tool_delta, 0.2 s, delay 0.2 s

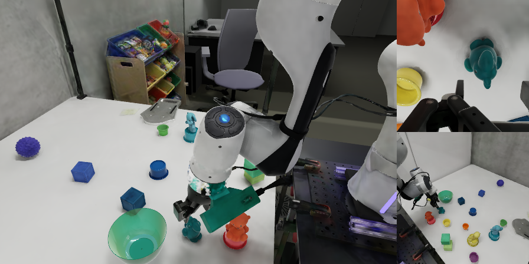R -7 547 431, -15 97 21, -83 -1 -55, 65. Camera 659, 0 55 83, 100 0 0

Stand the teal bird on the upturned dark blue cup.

R500500503501500499499
